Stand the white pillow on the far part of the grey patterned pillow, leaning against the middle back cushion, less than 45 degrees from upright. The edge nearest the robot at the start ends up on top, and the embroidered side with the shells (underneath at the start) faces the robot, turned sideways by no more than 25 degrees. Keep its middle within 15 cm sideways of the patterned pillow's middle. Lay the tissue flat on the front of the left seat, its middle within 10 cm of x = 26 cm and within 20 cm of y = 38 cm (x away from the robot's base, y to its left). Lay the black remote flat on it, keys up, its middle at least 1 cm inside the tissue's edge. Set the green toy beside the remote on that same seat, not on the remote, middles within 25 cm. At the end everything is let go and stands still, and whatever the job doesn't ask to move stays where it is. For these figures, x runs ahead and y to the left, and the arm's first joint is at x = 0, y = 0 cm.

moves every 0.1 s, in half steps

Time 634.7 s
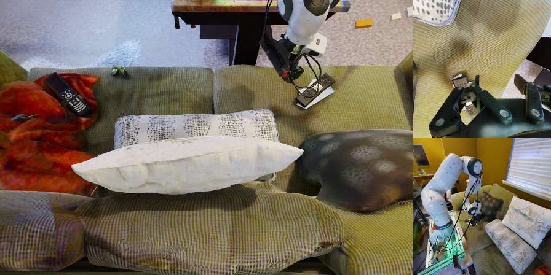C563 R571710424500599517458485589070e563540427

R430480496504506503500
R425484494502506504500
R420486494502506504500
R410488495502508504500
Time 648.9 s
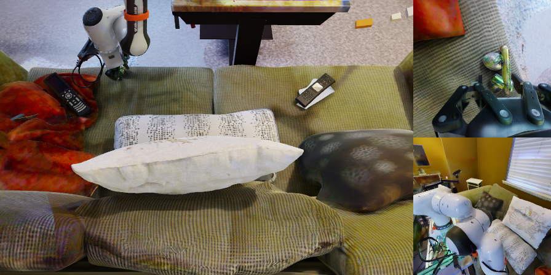C563 R411746450500599515540486591059e475588459

R502498504
R502498504
R502498504
hold
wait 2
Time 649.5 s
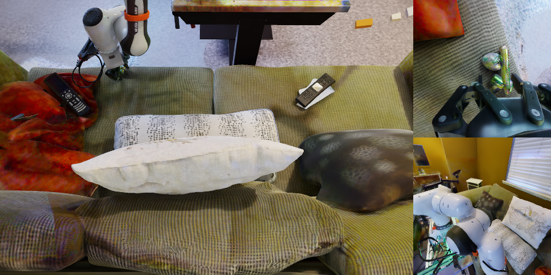C563 R411746450500599516540486591059e475588458

R503498501500500500460
R503498501500500500460
R503498501500500500460
R505498502502500499460
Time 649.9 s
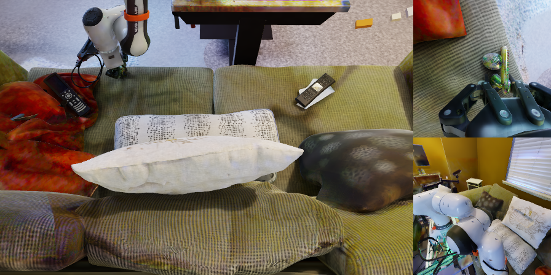C563 R411746450499599516540486591034e475588458

R506498503502500499463
R506498503501500497468
R506498503501500497468
R506498503499502498468
R518454495
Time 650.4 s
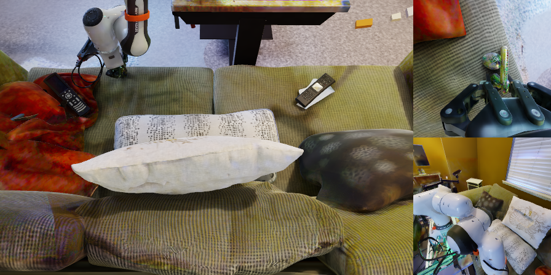C563 R411745450499599516540486591032e475586458

R528410485
R560382473
R590368465502500499490
R620368462
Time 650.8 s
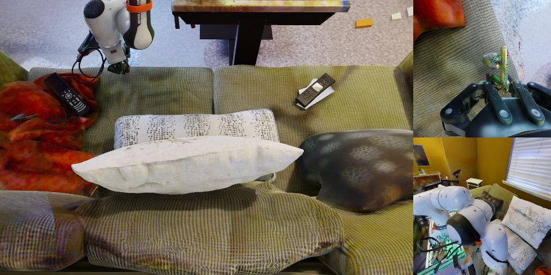C563 R418734447499599516540485591032e477574454

R600402475
R606406479
R605406481
R615398478
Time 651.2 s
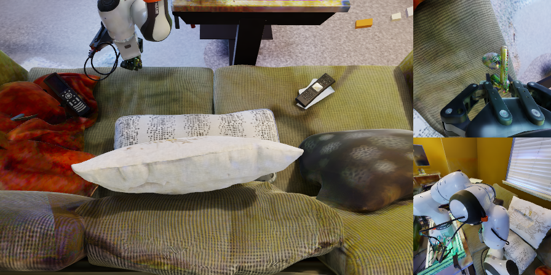C563 R434723443500598518539484591032e485559448

R623390472
R627384468
R629382467
R629380467
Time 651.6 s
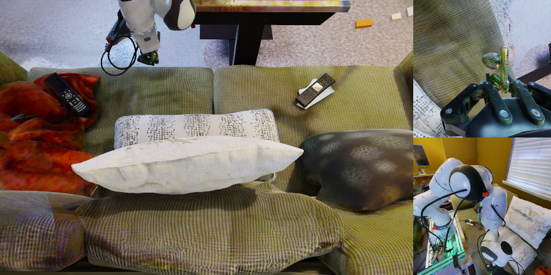C563 R453710438500598518539483591032e495545444

R587408477
R546436485
R510460493
R489478497
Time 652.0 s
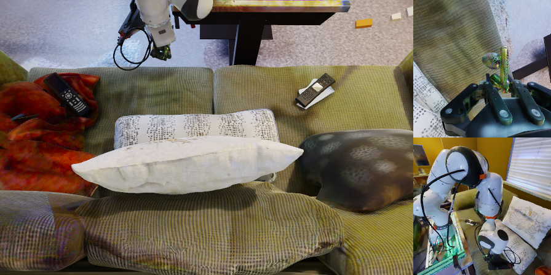C563 R464702437500598519539483591032e504535444

R482486496
R484488490
R487490489
R490492489
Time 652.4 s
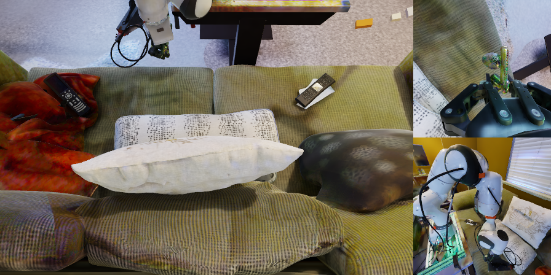C563 R462701437499598518541484590032e504534444

R494494492
R497498495
hold
hold
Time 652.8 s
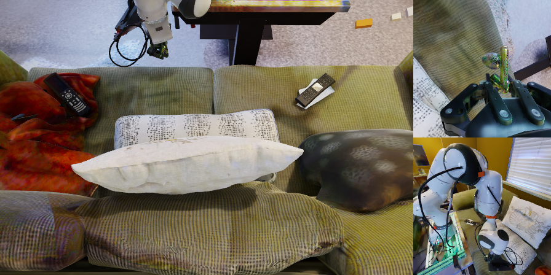C563 R462700436499599517540485590032e504534444

hold
hold
hold
hold
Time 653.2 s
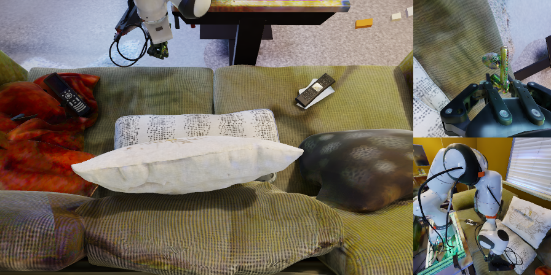C563 R462700436499599517540485590032e504534445

hold
hold
R509506491e508506489
R540518464502498499490e519514472
R587538425499494498490e540528447
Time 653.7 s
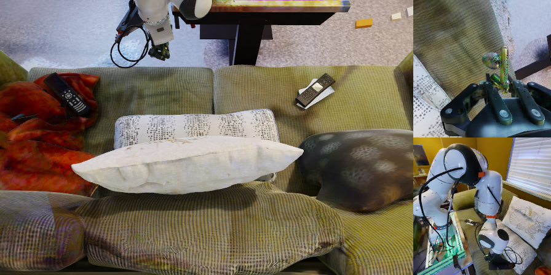C563 R464700434500599516539485591032e505534443

R646558390499492498490e568544419
R705580371498492501490e600562394
R662570404500494504490e584556411
R692580418500494504490e605566407
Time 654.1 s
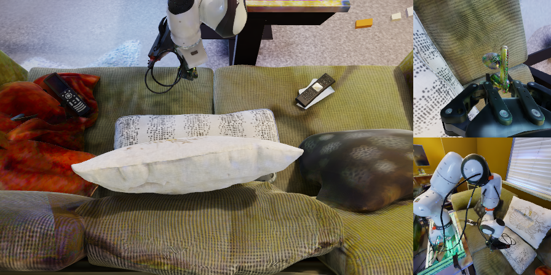C563 R492708416503599514533485593032e516539433

R721586439500496504490e625576410
R770596456499496503490e655586412
R704576477e626570434
R717578506501496506490e647576444
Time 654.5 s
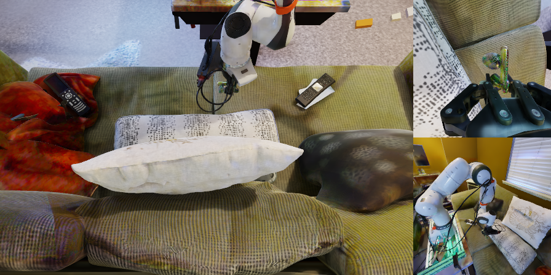C563 R529718409504599515529485595032e535548422

R718576538501498506490e657578459
R732578569501500506490e669584473
R725574595502498508490e676584487
R689568607503496510490e667580501
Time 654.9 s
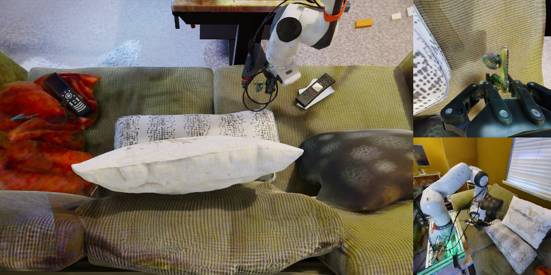C563 R562726417505599516527483595032e554556418

R633556600502498512490e636568510
R573544570501500511490e591550511
R522530534498504510490e548532506
R490520507497504506490
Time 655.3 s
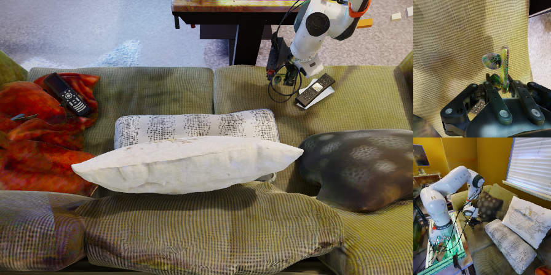C563 R582731431502598519525481595032e572563420

R479514495496504505490
R477514494497502504490
R481512499
R485512501
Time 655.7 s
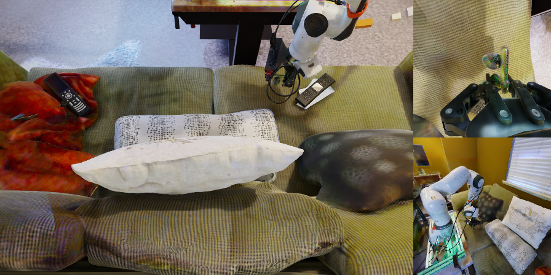C563 R581732429502598518526482595032e571564419

R488512504
R493510504
R495506503
hold
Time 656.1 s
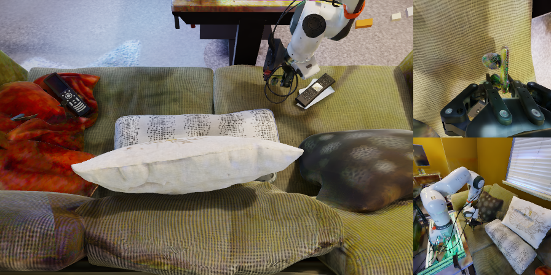C563 R580733430501598518527482595032e571565419

hold
R503498496
R503498496
hold
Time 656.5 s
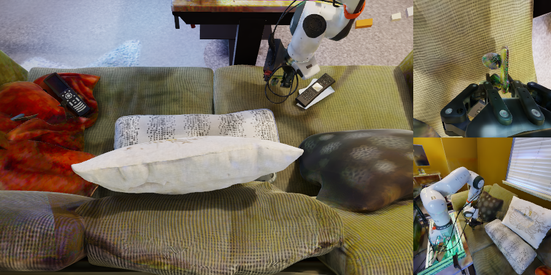C563 R580733430500598517526483595032e571565419

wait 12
R501502502
R501508502
R501512502
R501518502
R501524502
R501528502
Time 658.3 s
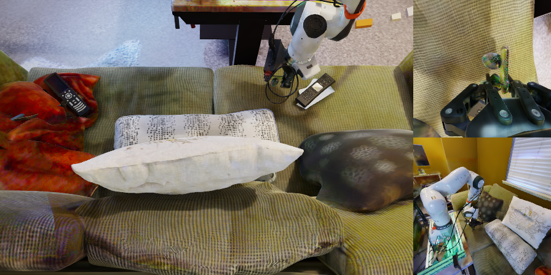C563 R580734430500598517526483595032e572566419

R499534503
R499536503
R499536503
R499536503
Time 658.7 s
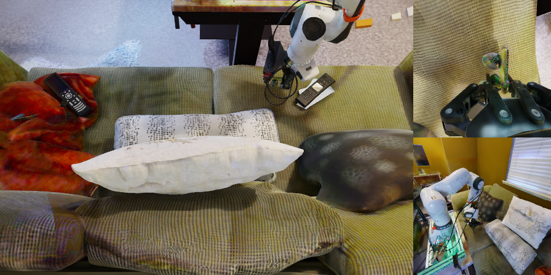C563 R580736430500598518527483595032e572568419

R499536503
R499536503
R499536503
R498538501
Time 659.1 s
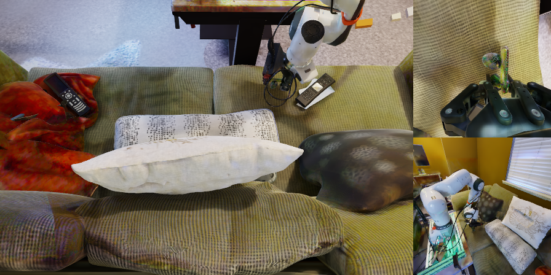C563 R580739430500598518528483595032e572571419

R498536501
R498536501
R498538501
R498536501
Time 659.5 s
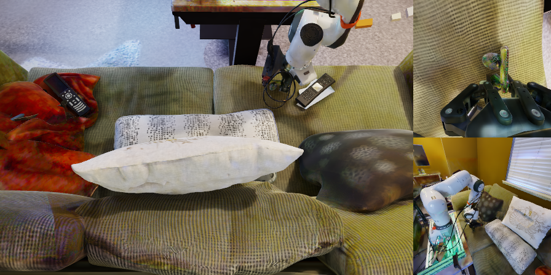C563 R580741430500598518528483594032e572573418

R498538501
R498538501
R499538503
R497534504
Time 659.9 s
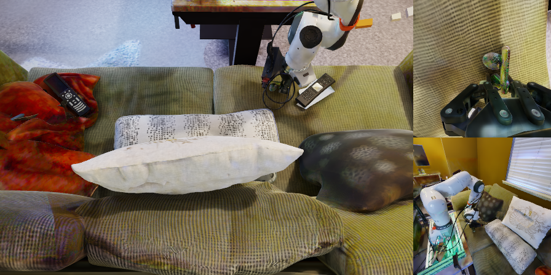C563 R580743429500598518528483594032e572575418

R497532504
R498528505
R497526506
R497526506
R497526506
R500500500500500500490
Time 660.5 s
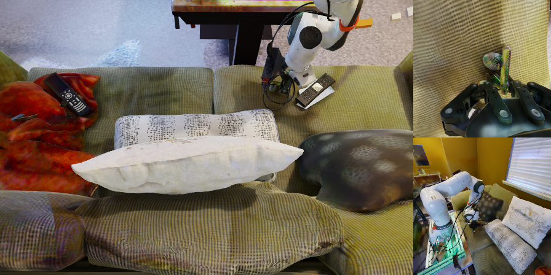C563 R580743429500598518528483594031e572575418

hold
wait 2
R500500500500500500530
R500500500500500500530
R500500500500500500530
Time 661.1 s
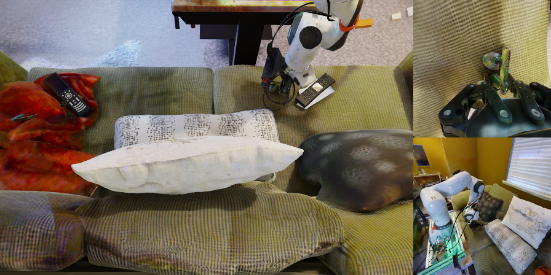C563 R580743429500598518528483594043e572575418

R500500500500500500523
R500460491500500500514
R500420482500500500505
R500384470
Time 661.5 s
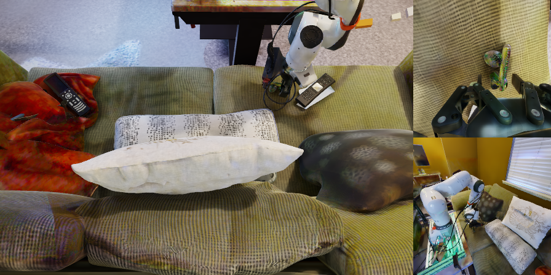C563 R580741427501599517528483595061e572572419

R498356465
R498342462
R497338463
R498338465
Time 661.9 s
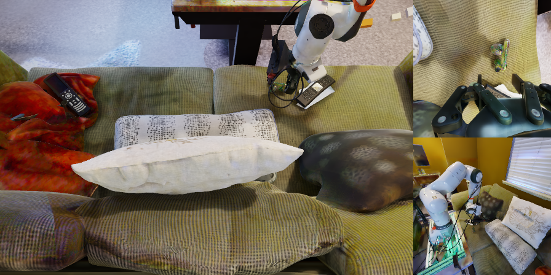C563 R581725420501599517527483595061e574555423

R497342468
R498344470
R499348471
R500388487
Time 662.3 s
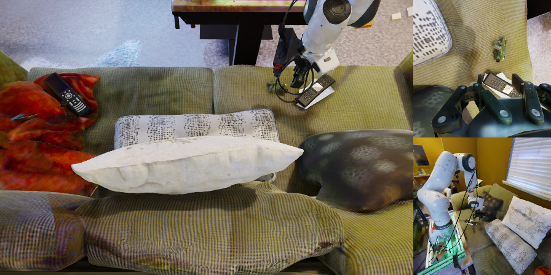C563 R581703411500598517528483595061e577534435

R498428501
R496462513
R491484518
R491492514
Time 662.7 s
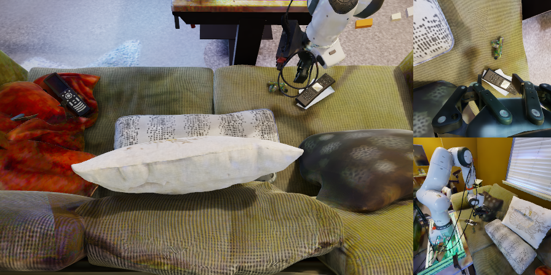C563 R581697411501598518528483594061e577528441

R494492510
R498492505
R501492502
R503492501
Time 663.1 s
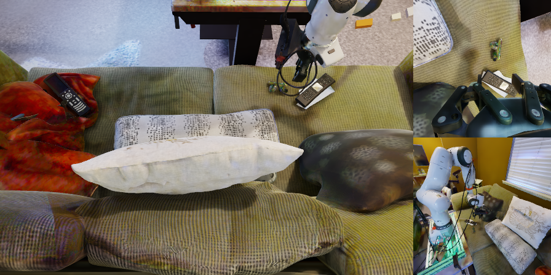C563 R580696412500598518528483594061e577528441

R503494501
hold
hold
hold
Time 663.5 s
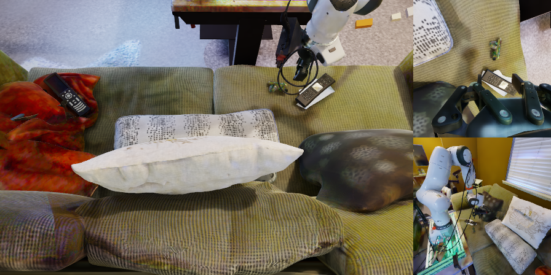C563 R580696412500598518528483594061e577527442

hold
hold
hold
hold
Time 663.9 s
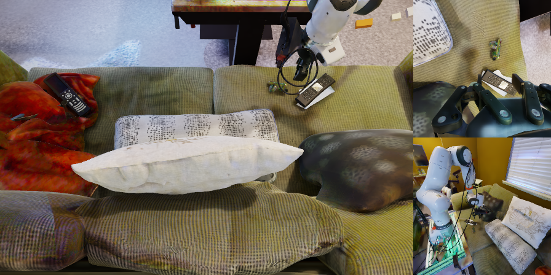C563 R580696412500598518528483594061e577527442

hold
hold
hold
hold
